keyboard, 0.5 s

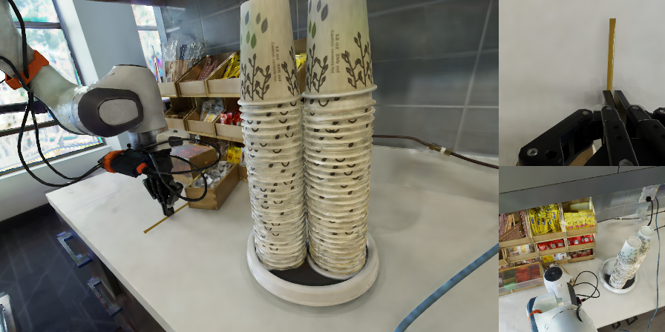R -246 323 537, -1 100 -1, -84 0 55, 7. Camera 341, -4 38 92, 99 11 0

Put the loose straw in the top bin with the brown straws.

> w1 x2
